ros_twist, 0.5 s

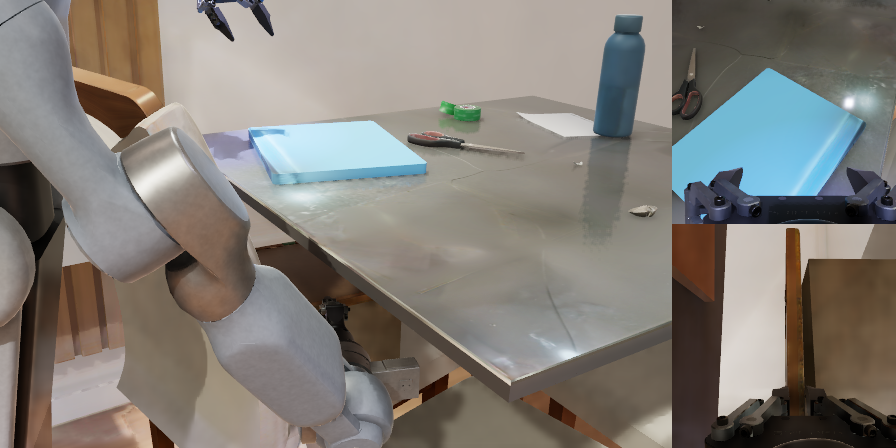R 399 177 -177, 5 100 -6, 0 -6 -100, 15. L 315 445 187, 45 -48 -75, -73 -68 0, 92. Camera 263 -749 319, 15 92 -36, 99 -16 0

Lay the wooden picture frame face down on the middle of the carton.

right_twist: {linear: {x: 0.000, y: 0.000, z: 0.000}, angular: {x: 0.00, y: 0.00, z: 0.00}}
right_gripper: {position: 0.000}
left_twist: {linear: {x: 0.000, y: 0.000, z: 0.000}, angular: {x: 0.00, y: 0.00, z: 0.00}}
left_gripper: {position: 0.093}
